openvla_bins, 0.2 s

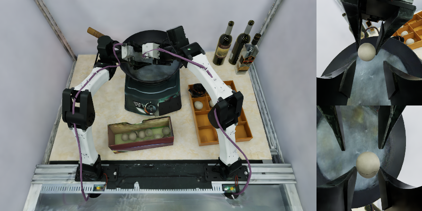R 4 -235 914, -64 -12 76, 0 -99 -15, 40. L -46 -227 903, 100 -6 -2, 5 100 -4, 57. Camera 959, -4 -48 -88

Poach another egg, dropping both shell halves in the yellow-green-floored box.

128 128 128 128 128 128 84 132 127 128 128 128 128 168
